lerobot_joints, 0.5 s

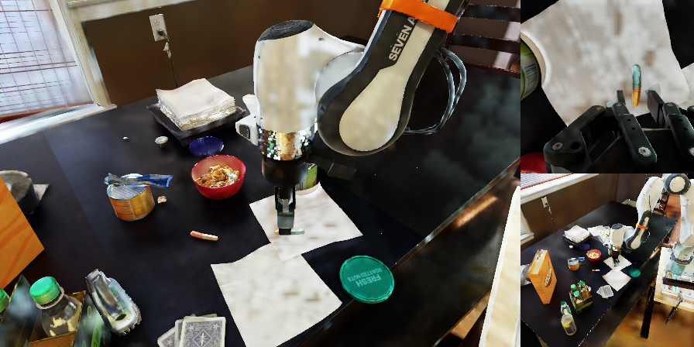R joints -16 22 24 -141 -26 159 0, 458 107 31, -1 0 -100, -54 84 1, 32. Camera 219 491 493, 48 -63 -61, -82 -58 -4
{"j1.pos": -15.8, "j2.pos": 21.9, "j3.pos": 24.5, "j4.pos": -141.1, "j5.pos": -26.0, "j6.pos": 158.7, "j7.pos": -0.2, "grip.pos": 37}

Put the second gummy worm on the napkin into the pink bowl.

{"j1.pos": -13.4, "j2.pos": 23.4, "j3.pos": 21.1, "j4.pos": -142.1, "j5.pos": -29.0, "j6.pos": 161.6, "j7.pos": 2.3, "grip.pos": 36}
